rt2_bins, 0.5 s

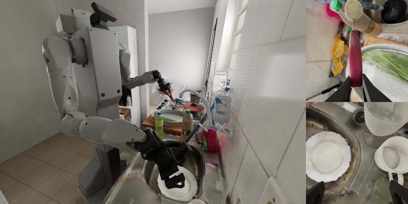R 725 -107 175, 32 44 -84, 77 -64 -4, 87. L 366 390 305, 70 -5 -71, -64 -48 -60, 15. Base. Head 24 58. Camera 883 -434 601, -61 72 -34, 76 65 0

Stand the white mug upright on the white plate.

0 147 114 126 123 126 114 4 128 128 128 128 128 128 255 128 128 128 128 128
